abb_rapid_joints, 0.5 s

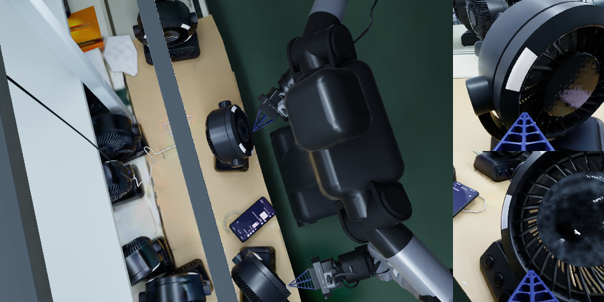R joints 45 -61 41 -132 131 29 25, 163 -138 145, 79 55 -27, 61 -69 39, 0. L joints 49 73 -37 -124 -106 69 -54, 198 362 180, 99 2 -13, 2 -100 -2, 0. Camera 346 165 1586, -5 -18 -98, -96 27 0
T_ROB_R: MoveAbsJ [44.7,-61.4,41.1,-131.6,131.2,28.6,25.0], vmax, fine, tool0;
T_ROB_R: g_MoveTo 0.0;
T_ROB_L: MoveAbsJ [49.4,73.0,-36.8,-123.9,-106.4,68.9,-54.3], vmax, fine, tool0;
T_ROB_L: g_MoveTo 0.0;

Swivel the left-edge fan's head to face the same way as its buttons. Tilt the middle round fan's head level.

T_ROB_R: MoveAbsJ [39.1,-60.0,37.9,-128.5,131.1,21.6,19.4], vmax, fine, tool0;
T_ROB_L: MoveAbsJ [42.9,78.4,-33.2,-113.4,-107.1,67.8,-66.4], vmax, fine, tool0;
